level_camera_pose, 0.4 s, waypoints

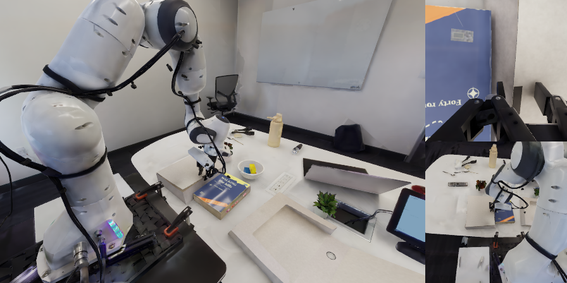R -63 559 728, -30 95 8, -69 -27 67, 40. Camera 644, -1 44 90, 100 2 0
R484640432470595508431473567040

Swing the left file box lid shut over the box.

R487634429478598505429481568040
